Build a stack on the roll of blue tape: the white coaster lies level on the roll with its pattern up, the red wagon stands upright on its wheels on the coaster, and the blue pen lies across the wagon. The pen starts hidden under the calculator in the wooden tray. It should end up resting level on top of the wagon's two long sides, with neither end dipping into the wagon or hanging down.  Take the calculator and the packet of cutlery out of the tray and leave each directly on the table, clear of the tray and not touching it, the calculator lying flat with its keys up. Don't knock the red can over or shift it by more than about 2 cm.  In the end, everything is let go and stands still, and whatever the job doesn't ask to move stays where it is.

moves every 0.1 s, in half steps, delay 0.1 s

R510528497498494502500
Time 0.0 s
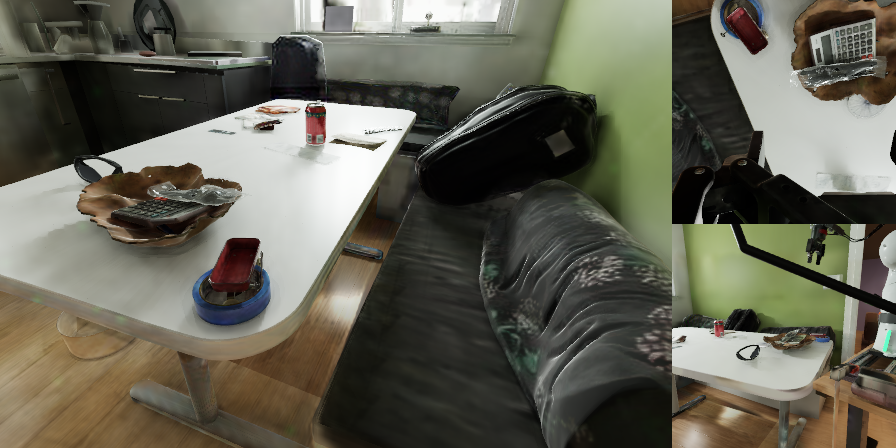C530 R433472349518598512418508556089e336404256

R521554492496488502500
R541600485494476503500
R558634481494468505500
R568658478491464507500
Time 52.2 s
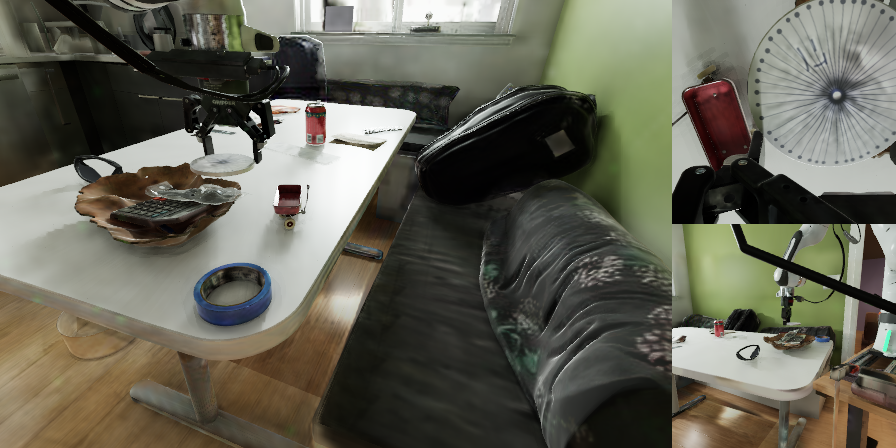C530 R454555380499600500401499517088e384415322

R525488372506482499490
R527488374506484499490
R527488376506484497490
R528488378506484497490
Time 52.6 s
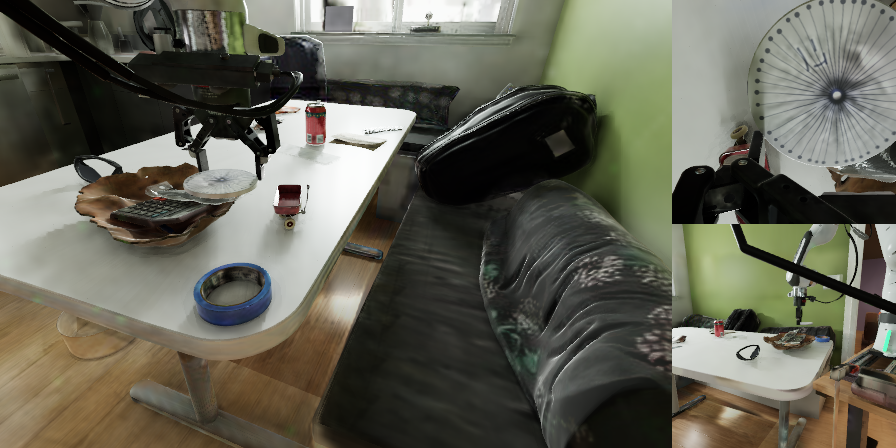C530 R458555361499600500400499510088e386411314

R526502380506482497490
R526514384506482497490
R522544402506480497490
R521570417506480497490
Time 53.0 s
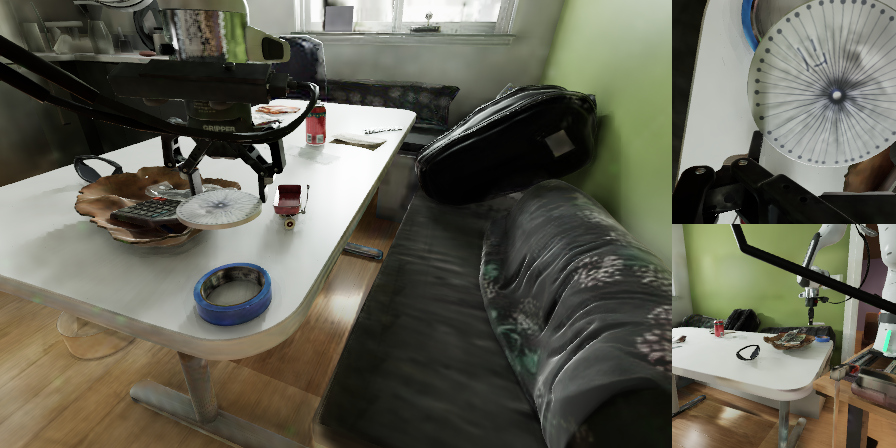C530 R462557345499600500400499503088e388410310

R514584449506484497490
R512592475504486496490
R511568493504490496490
R512542503504494496490
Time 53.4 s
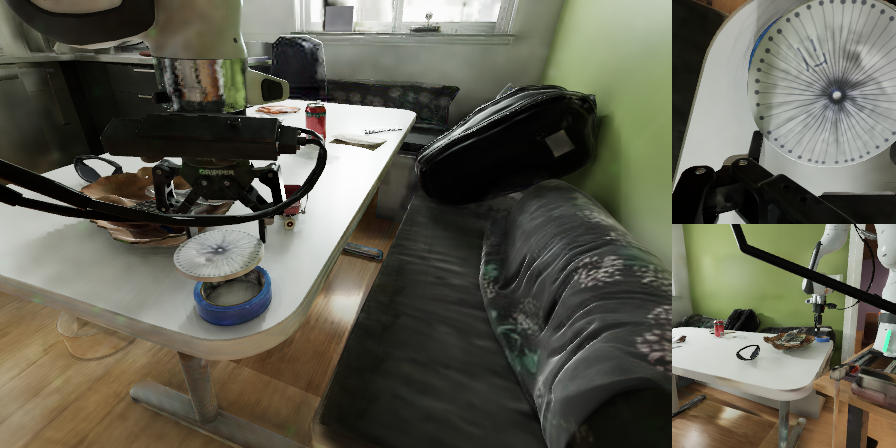C530 R462569336498600501400498495088e393413311

R518518506504496496490
R522504506504498494490
R522500504504498494490
R520500504504498496490
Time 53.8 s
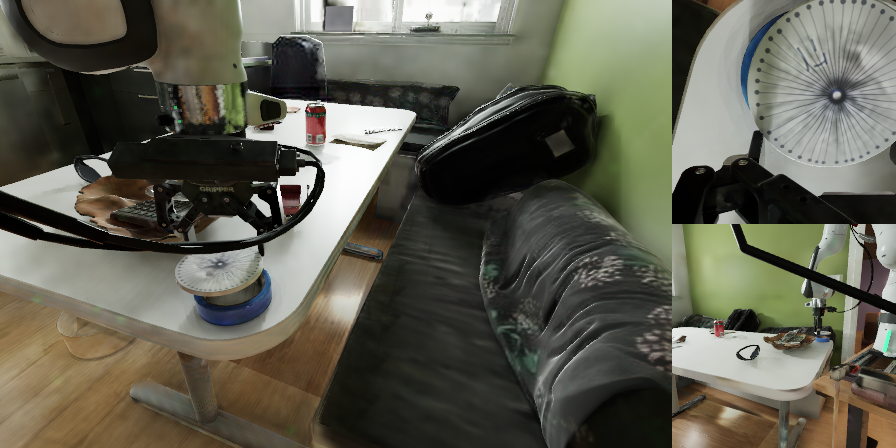C530 R462571337499600501400499494088e396415312

R516502501
R510504501
R506504501
R502504500
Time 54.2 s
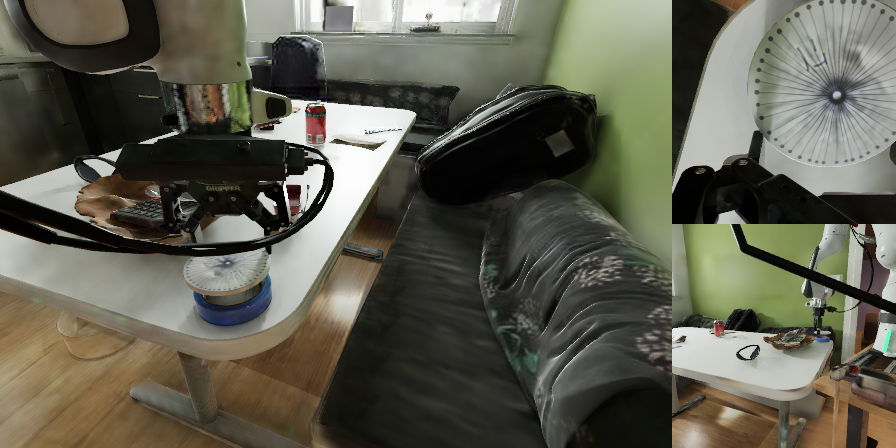C530 R464570337499600502400500493088e396416312

hold
hold
hold
hold
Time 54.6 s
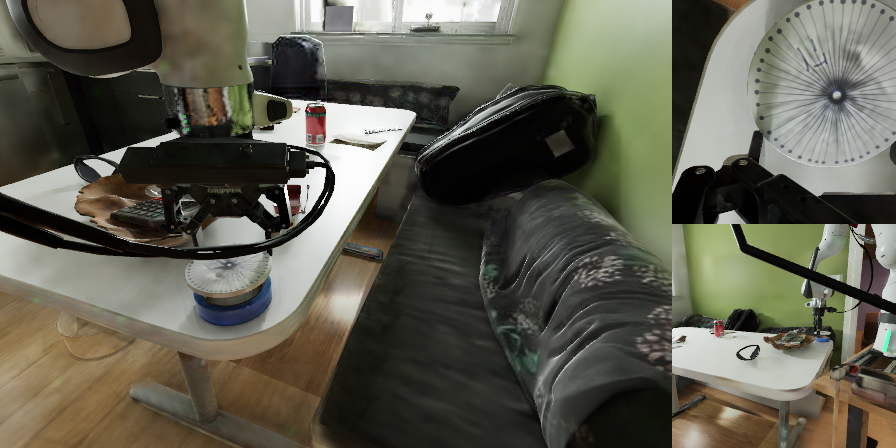C530 R464571337499600502400500493088e397416313

hold
R498508500
R498516500
R498524502
R498528500
R500524500
R502520500
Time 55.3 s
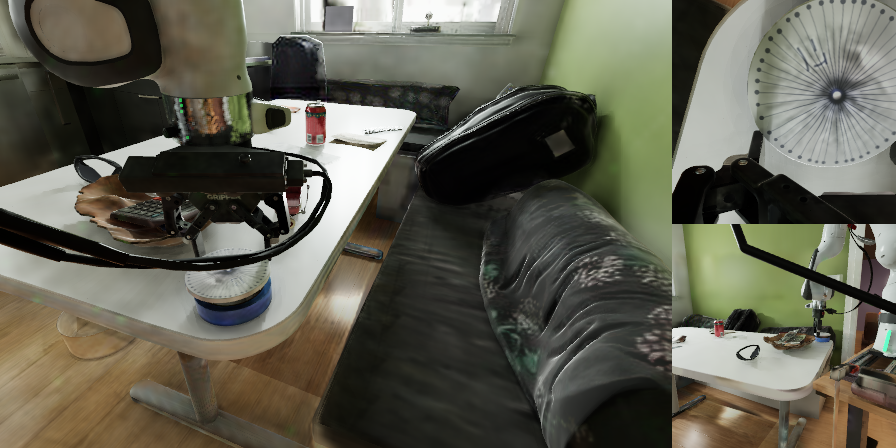C530 R464574337499600502400500493088e398418314

R502514500
R502512500
R502510500500500500514
R502510500
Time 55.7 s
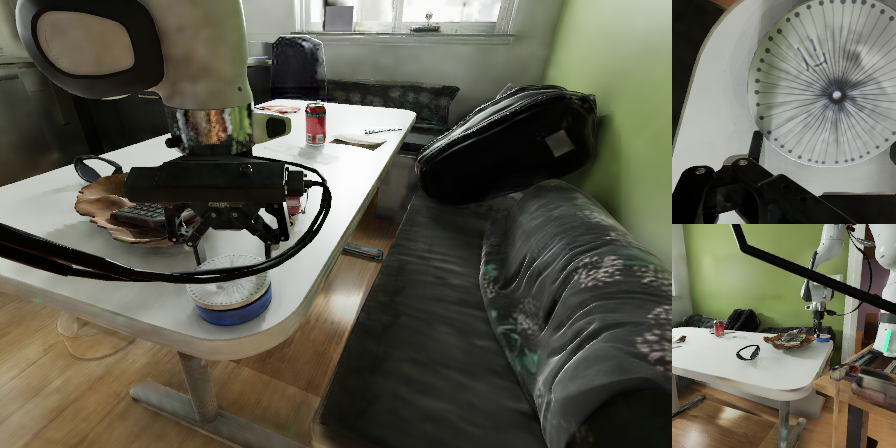C530 R464576337499600502400499494088e400419314

R502510500
R502508500
R500508502
R500508504
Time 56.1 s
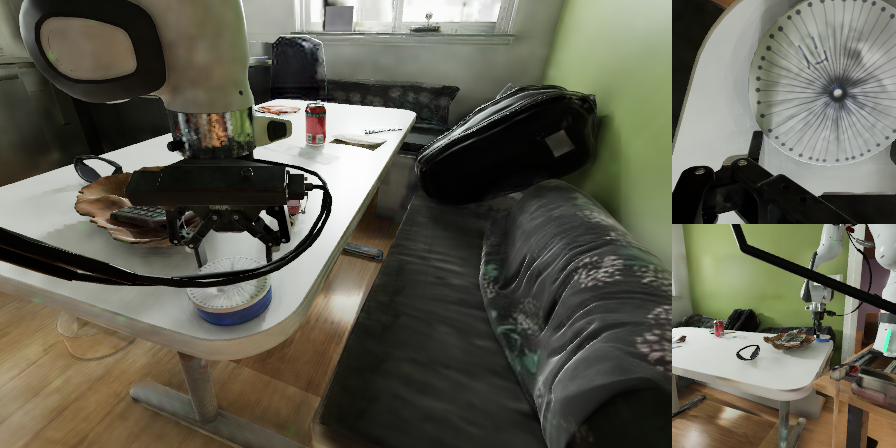C530 R464577337499600502400500494088e400420315

R499506510
R499504512
R499504510
R497504506
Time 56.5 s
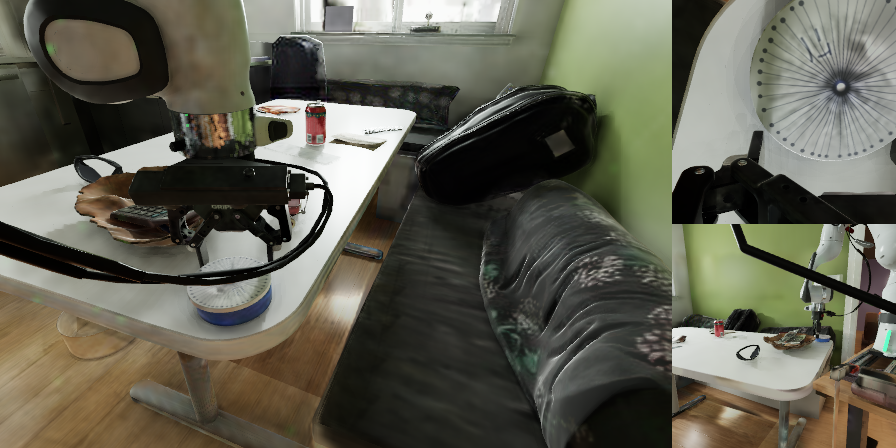C530 R464577339500600503400500493088e400420315

R498506504
R496506502
R496506502
R496504502
R496504502
hold
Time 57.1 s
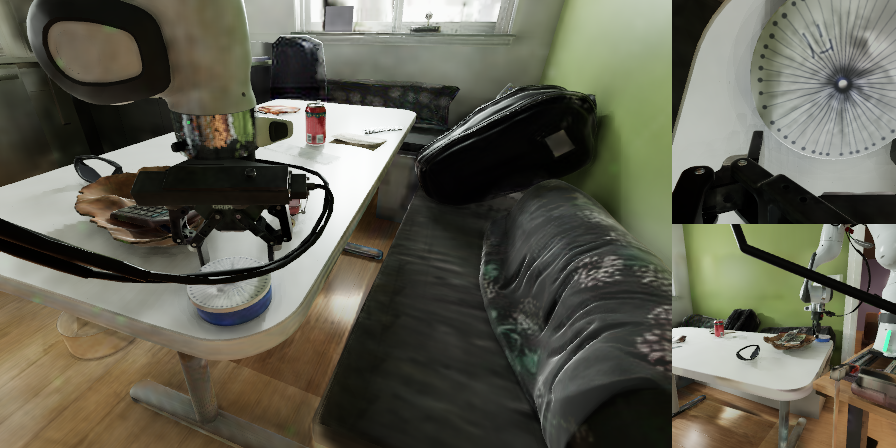C530 R464577339499600503400500493088e401420315

hold
hold
hold
hold
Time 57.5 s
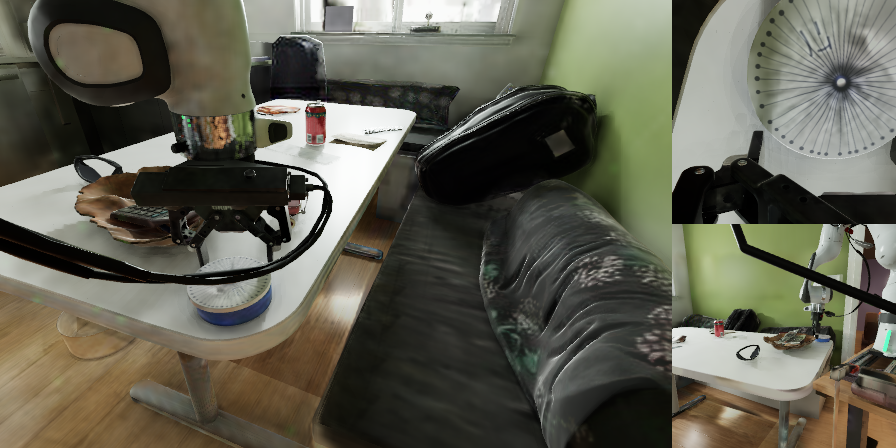C530 R464578339499600502400499493088e401420316

hold
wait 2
R502478502
R501458506
R504424524
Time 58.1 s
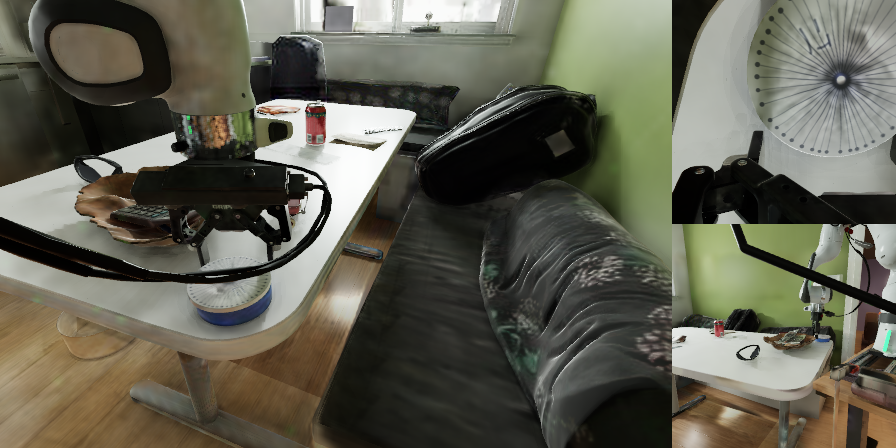C530 R465577340500600502400500494088e399419316

R501394538
R506390577
R509398607
R513418628498498504500
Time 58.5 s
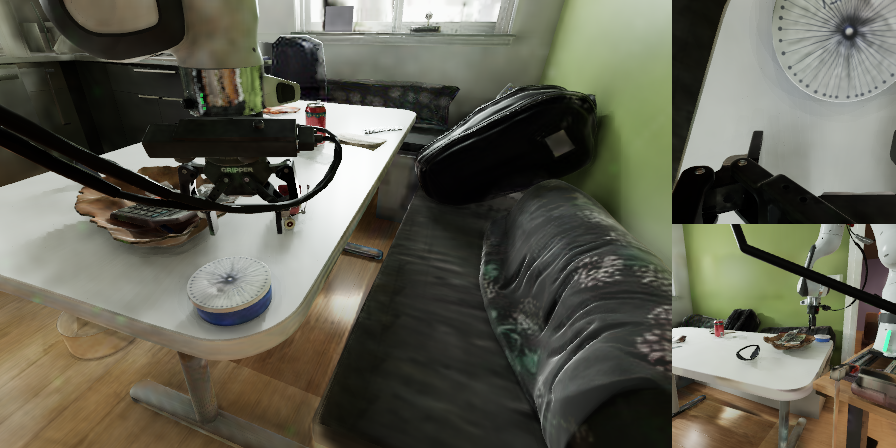C530 R467564350501600503400501494088e394416316

R521436634496498504500
R527448637494500503500
R535458635492500503500
R539486630490500503500
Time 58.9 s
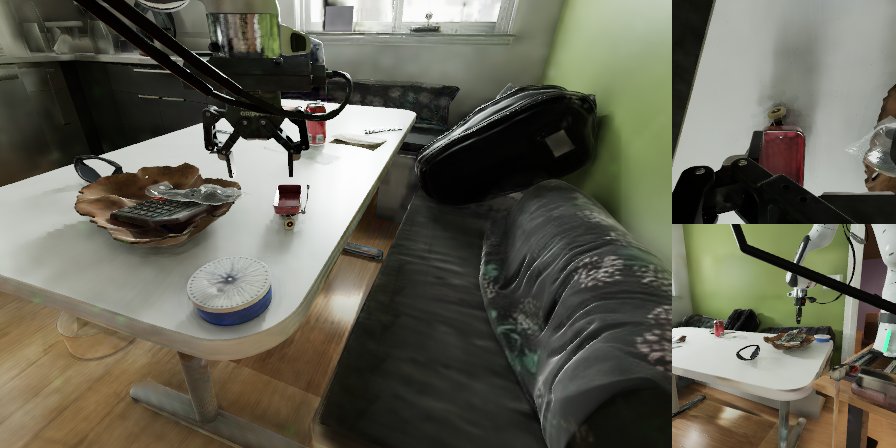C530 R469553373501600505400501494088e391417320

R544512624490500501500
R535544583490498501500
R528568547490498501500
R519558514492498503500
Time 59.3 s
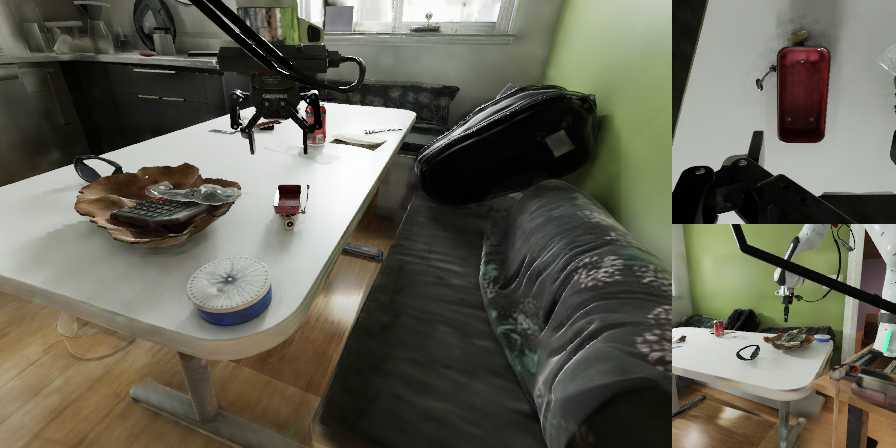C530 R473555390501600503400501494088e393424327

R514536499494500503500
R510512497
R508498497
R506494497
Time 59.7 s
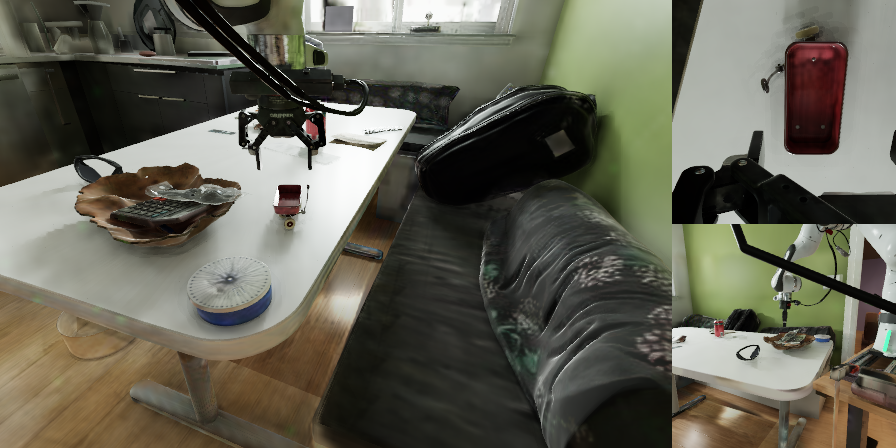C530 R474561390501600501400501494088e395428331

R504494494
R501498492
R499500494
R496500496
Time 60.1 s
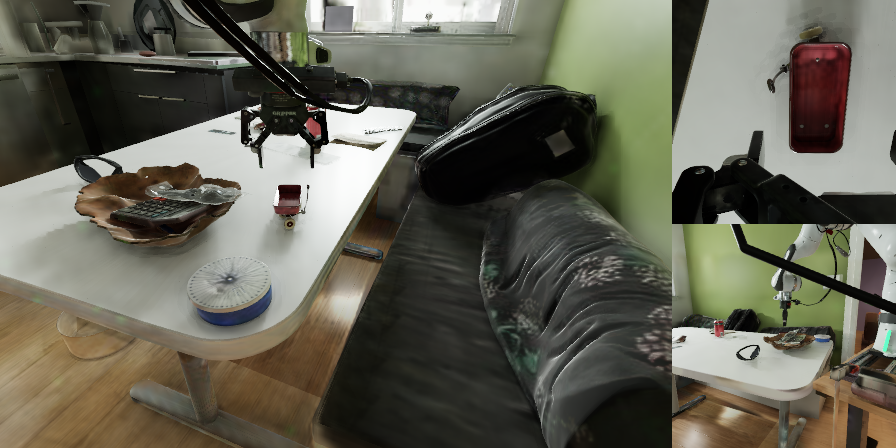C530 R475560390500600500400500495088e395428331

R496500500
hold
hold
hold
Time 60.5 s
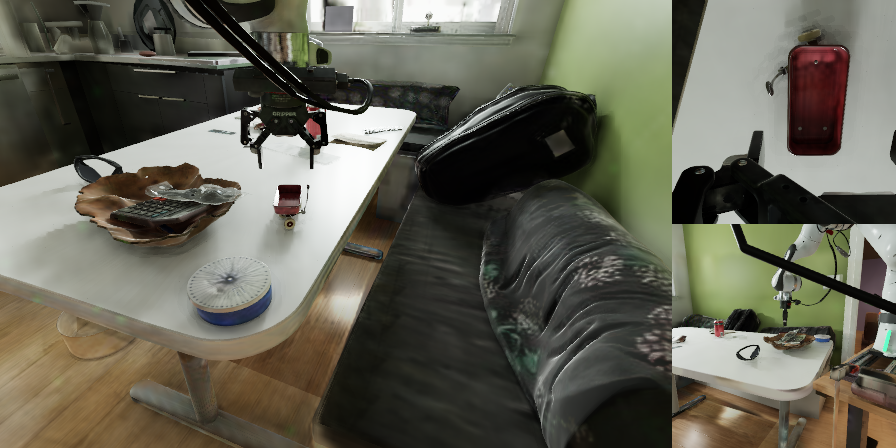C530 R475560390500600500400500494088e396428330

hold
hold
R502524500500500500482
R504548502500500500482
R504568502500500500485
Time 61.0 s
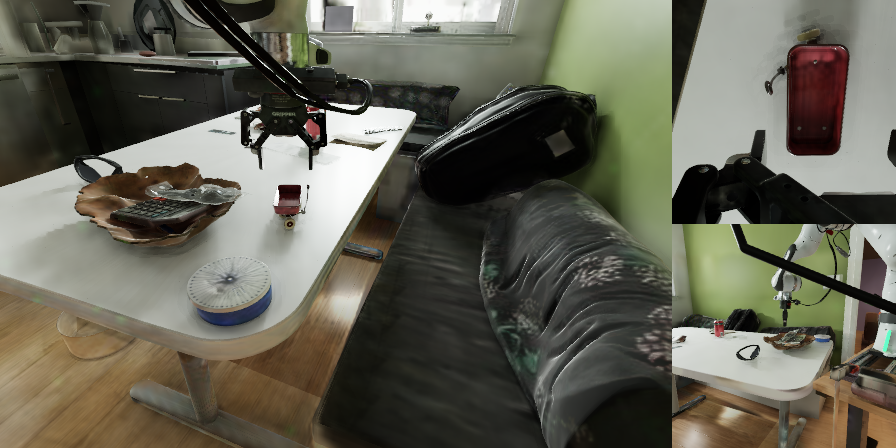C530 R474561389499600500400499494075e397430331

R509582507
R513576511
R515564513504500494500
R515542513504500494500
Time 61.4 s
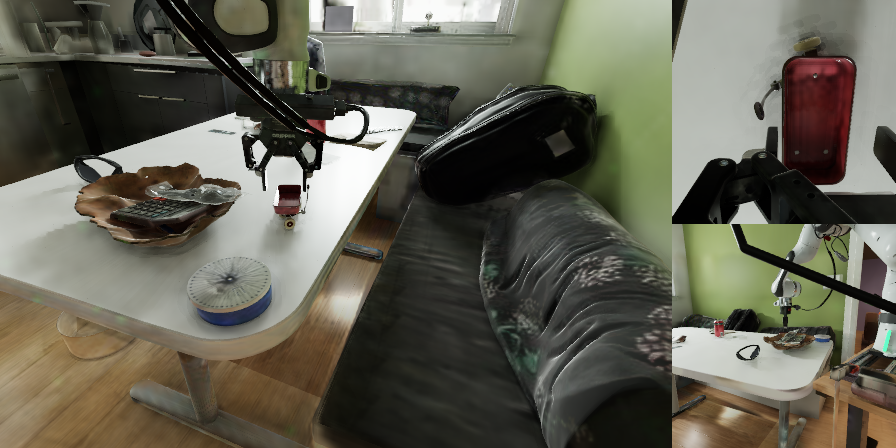C530 R474571389498600497400498494070e399434333

R513522513504500494500
R511510513506502497460
R511504513506502497460
R509504511506502497460
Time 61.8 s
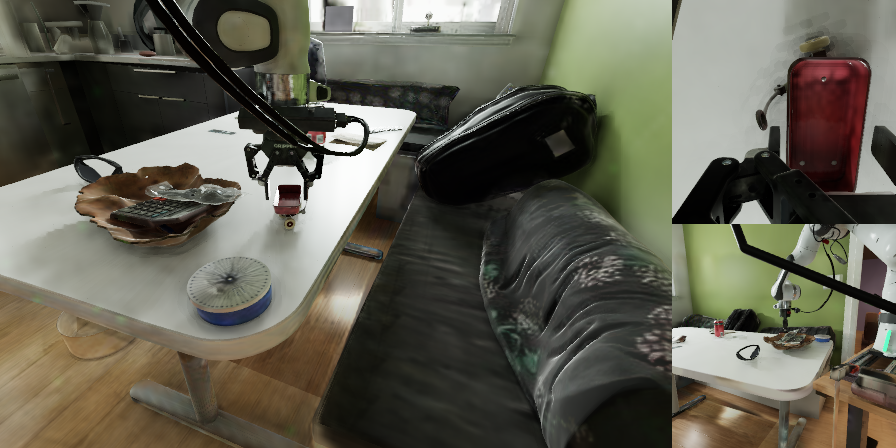C530 R474573389498600497400498493057e400436334

R507506511506502497460
R505508508504500498460
R502508504502500498460
R500508502502498498460
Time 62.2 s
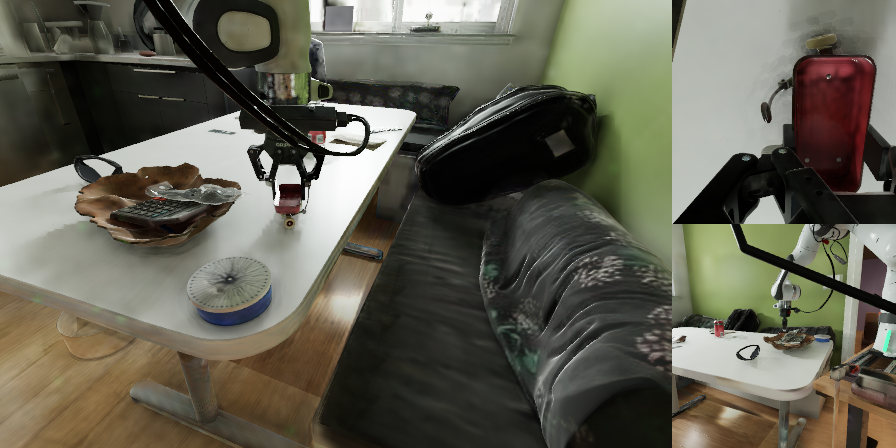C530 R475573390500600499400500495050e400436334

R500508502
R498508500
R496508498
R496508498
